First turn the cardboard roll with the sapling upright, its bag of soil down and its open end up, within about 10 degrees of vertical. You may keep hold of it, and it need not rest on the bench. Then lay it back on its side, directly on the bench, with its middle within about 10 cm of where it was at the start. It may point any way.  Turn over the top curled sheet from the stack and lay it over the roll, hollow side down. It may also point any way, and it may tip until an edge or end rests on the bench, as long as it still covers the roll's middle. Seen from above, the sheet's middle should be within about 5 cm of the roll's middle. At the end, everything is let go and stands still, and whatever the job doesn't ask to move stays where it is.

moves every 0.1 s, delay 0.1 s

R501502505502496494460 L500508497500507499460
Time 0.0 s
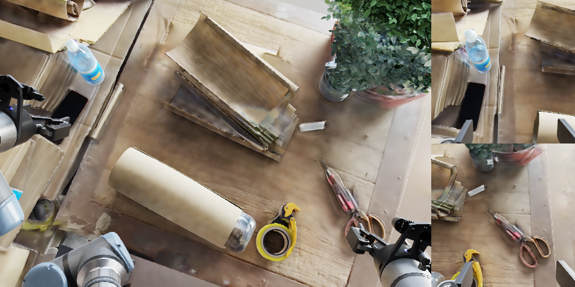C577 R582707250516589544594500467088 L408704314513588546594503467087

R501505510503491488460 L499515494501514498460
R502509519507483477460 L498530488501526496460
R503512527509475468490 L497541483502537494490
R503515534512469460460 L497551479502546493464
R503517539513465455467 L497557477503551492478
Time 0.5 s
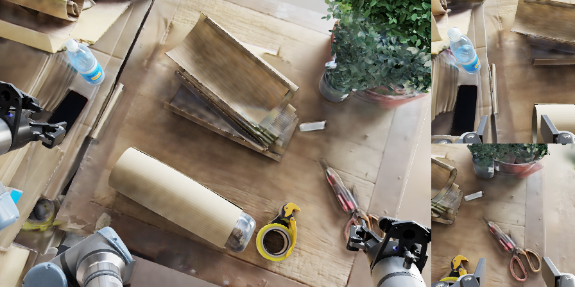C577 R583710257527580554596477485048 L407714310529587539581499441047

R503518541514463452481 L497560475503554491489
R503518542514462450482 L496562474503556490489
R503518541515462449490 L496563473503557489500
R503518541515462448500 L496563472503558489500
R503519540515462448500 L495567472503558489500
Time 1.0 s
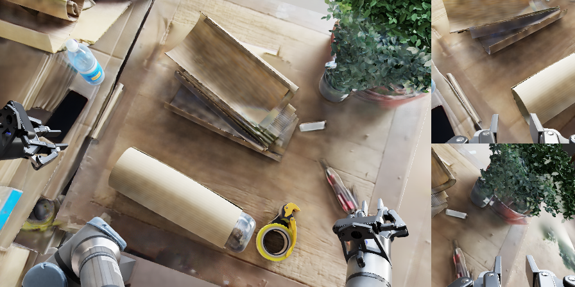C577 R584715269535556575576437511030 L406731304552583519540496408036

R503519539515462448500 L495570473503558490500
R503519539516461447500 L496580477503556490500
R503520540516460445500 L497588480503555491500
R502520541517458443500 L498591486502548492500
R502521542518457440500 L499592490502543493500
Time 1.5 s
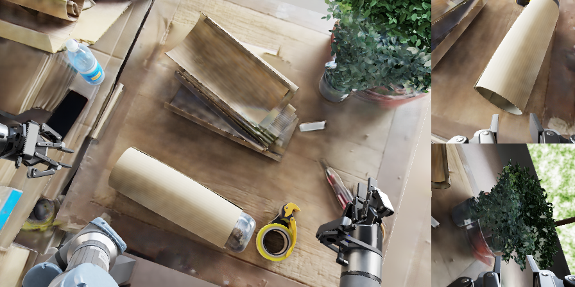C577 R584721282522528593528407521030 L404757297562577484477498403036

R502522541519457440500 L500578493501533494500
R503522538519458442500 L500565496501526496500
R503519530516465451500 L501544497500517497500
R503517522513473462500 L501527498500510498500
R503512513509483475500 L500515499500506499500
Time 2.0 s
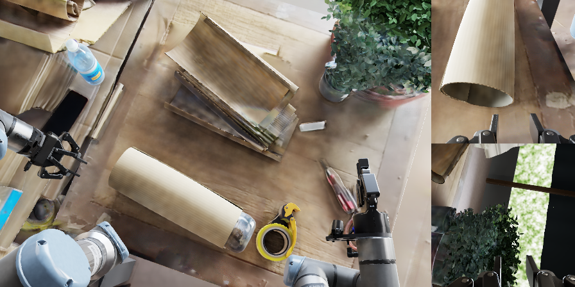C577 R584727293492508599470405505030 L404775295559574469454500411036

R502507508505490485500 L500507499
R501504504503495492500 L500503500
R501501502501498496500
hold
hold
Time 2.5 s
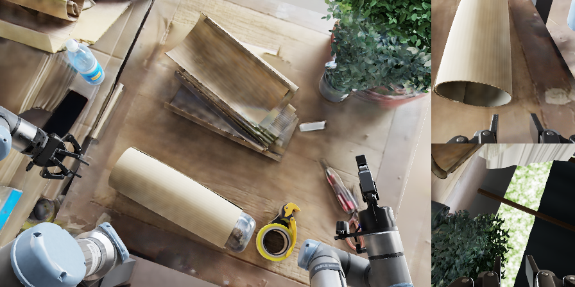C577 R585728295487506599461408500030 L405776295559574468452500412036

hold
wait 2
L506508497
L512516493
L522528487500499500500
L530538483
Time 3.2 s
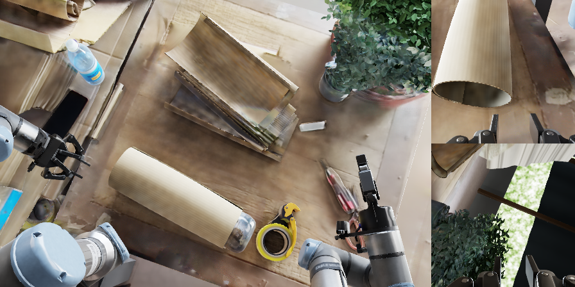C577 R585728295487506599461408500030 L407780294558574468452500412036

L534543481
L536545480500498500500
L534542481
L533540482
L528534485
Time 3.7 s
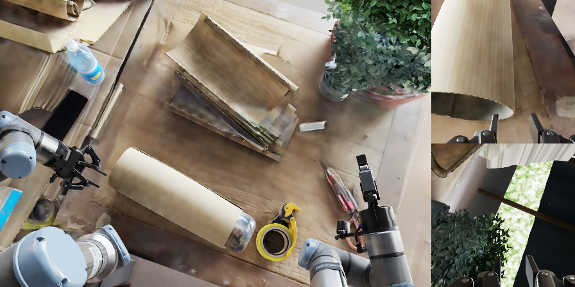C577 R585728295487506599461408500030 L417792288559575468453500412036

L524529487
L519523489
L516519491
L511513494
L508509496
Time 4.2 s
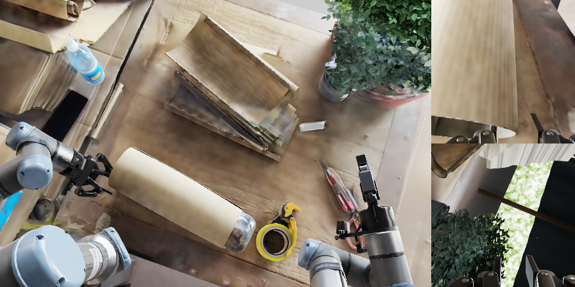C577 R585728295487506599461408500030 L422799285559575469453500412036

L505505498500500500463
L503503498500500500463
L502501499500500500463
hold
L501500499500500499478
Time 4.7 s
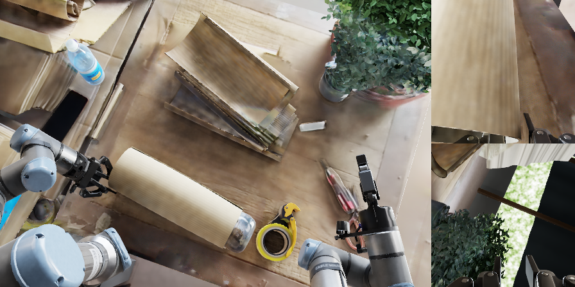C577 R585728295487506599461408500030 L423800285559575469453500412012

L500500499500500500488
L500500500500500500488
L500500500500500500488
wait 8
L499487501502500503490
L498475501503500506490
L496451502507500513490
L494432503510500518490
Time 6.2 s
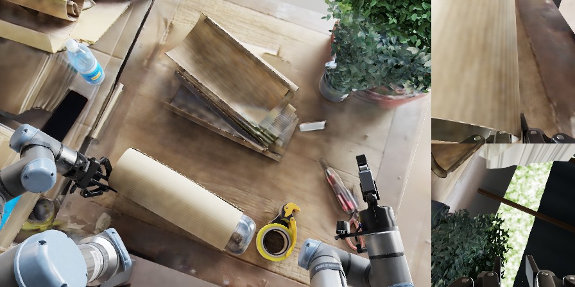C577 R585728295487506599461408500030 L423796285557577470453500412012

L497415501512500523490
L500403499514500526490
L506397496515500528490
L511394493516500529490
L517393489517501530490
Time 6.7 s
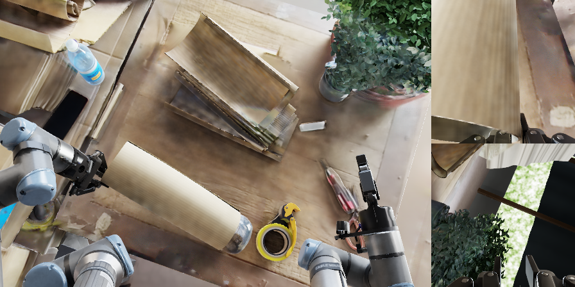C577 R585728295487506599461408500030 L423770286535592481453499412011

L521394486519501530490
L528396480523504529490
L534399476526506528490
L543405470530511527490
L550410466532515526490
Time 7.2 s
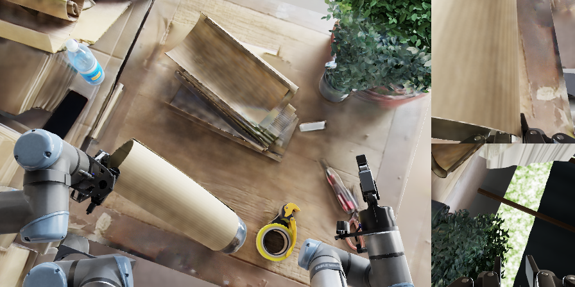C577 R585728295487506599461408500030 L432737279501600504448504415012

L559418461533519524490
L566425458533521523490
L574434455530522523490
L579441453528522522490
L585449451525521523490
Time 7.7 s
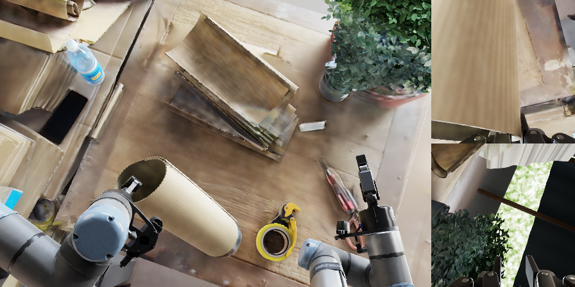C577 R585728295487506599461408500030 L449717268482592534431512429012

L588454450523519524490
L588462451520516523490
L586468452518512523490
L573476459514509519490
L560483466511506516490
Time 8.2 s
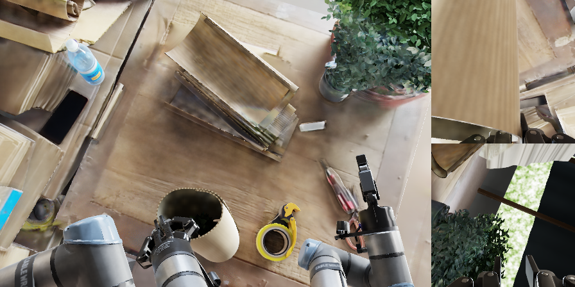C577 R585728295487506599461408500030 L476704253468576556417506445011

L541489477508504510490
L525494486505502506490
L514496492503501503490
L507498496
L504498498
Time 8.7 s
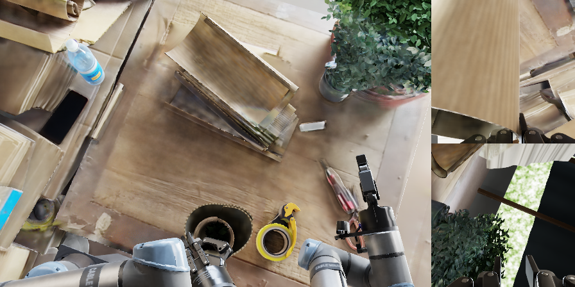C577 R585728295487506599461408500030 L484702248464571561415503447010

L502499500
hold
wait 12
L492501503497499495490
L484501507494499489490
L472504514493499487490
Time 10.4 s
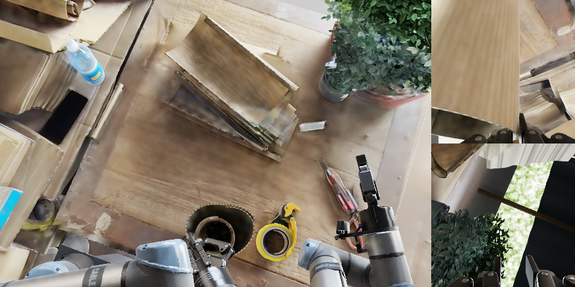C577 R585728295487506599461408500030 L483702249466573560416505446010

L462507520493499487490
L451511526494499490490
L443514530496499492490
L437516532496498493490
L434517533495496493490
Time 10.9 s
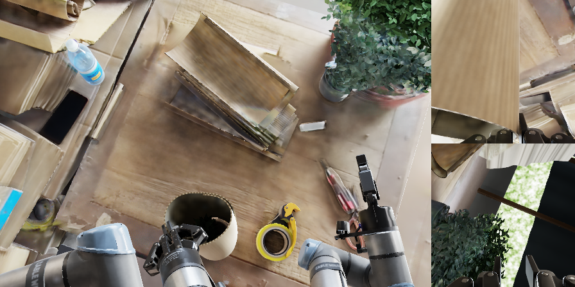C577 R585728295487506599461408500030 L468705257474580555417511445010

L432519533493492491490
L430521533490488490490
L430524533487482489490
L429525532484477488490
L428528534479470488490
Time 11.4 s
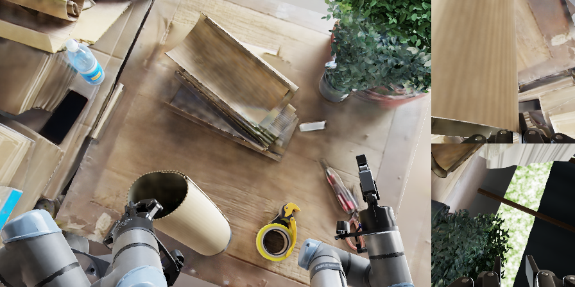C577 R585728295487506599461408500030 L447711267475588541428512432010

L427531535474463488490
L429533536469459489490
L431535537466457489490
L435537539462457490490
L438538541460458490490
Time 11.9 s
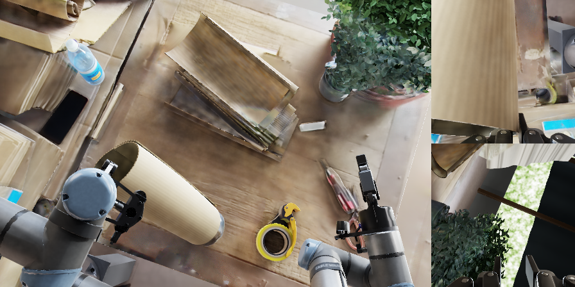C577 R585728295487506599461408500030 L428720277475597505458494409010

L437544544457462489490
L436549547456465488490
L435557547459472485490
L435562546463479483490
L436569541470486480490
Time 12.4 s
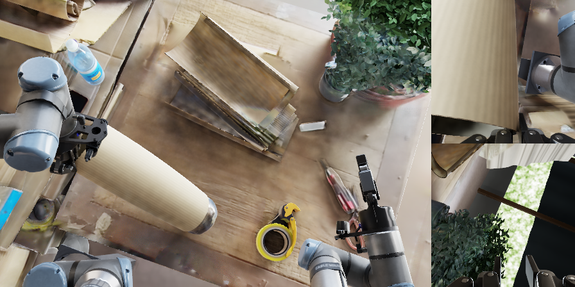C577 R585728295487506599461408500030 L407737293495589454490453412010

L438573537476491478490
L447573530481495478490
L456572524485497478490
L475569513488499479490
L491567504489500480490
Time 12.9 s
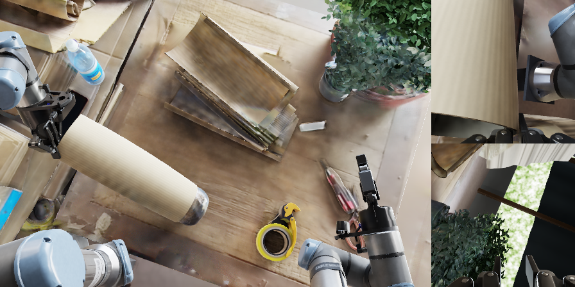C577 R585728295487506599461408500030 L393756301515577438484440422009

L510562494490500482490
L524558487491500483490
L535552481492500485490
L541547478493500487490
L541539478494500489490
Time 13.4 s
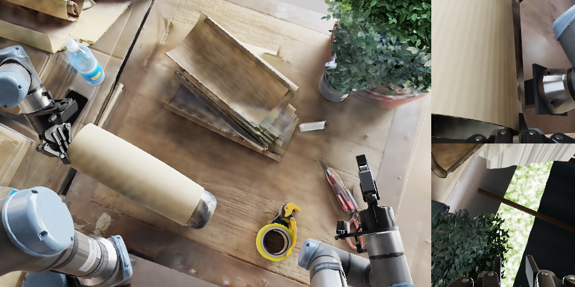C577 R585728295487506599461408500030 L399775298528566431472437428010

L539532480495500491490
L535527482495500492490
L533523483496500493490
L531521484496500494490
L530519484497500494490
